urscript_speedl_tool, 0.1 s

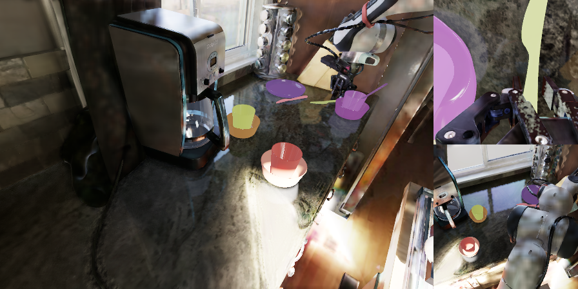R 538 429 905, -3 100 0, -21 0 98, 30. Camera 442, 1 61 79, 100 -2 0

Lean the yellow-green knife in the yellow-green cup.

speedl(in_tool([-0.001, -0.002, 0.003, 0.02, 0.01, -0.01]), a=5)
rq_move(176)
